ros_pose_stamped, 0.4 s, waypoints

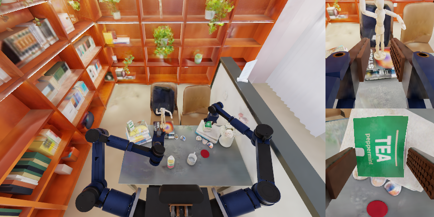R 663 -395 177, 14 -2 -99, -15 -99 0, 59. L 463 93 383, 89 -6 -45, -7 -100 0, 25. Camera -75 57 1256, 66 1 -75, 0 -100 -2
right_pose: {position: {x: 0.6635, y: -0.3948, z: 0.1769}, orientation: {x: 0.994, y: -0.076, z: 0.073, w: 0.005}}
right_gripper: {position: 0.0593}
left_pose: {position: {x: 0.4633, y: 0.0932, z: 0.3831}, orientation: {x: 0.851, y: -0.027, z: 0.524, w: 0.020}}
left_gripper: {position: 0.0248}

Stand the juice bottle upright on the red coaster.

right_pose: {position: {x: 0.6587, y: -0.3582, z: 0.1833}, orientation: {x: 0.995, y: -0.040, z: 0.086, w: 0.000}}
right_gripper: {position: 0.0583}
left_pose: {position: {x: 0.4633, y: 0.0932, z: 0.3831}, orientation: {x: 0.851, y: -0.028, z: 0.524, w: 0.020}}
left_gripper: {position: 0.0246}
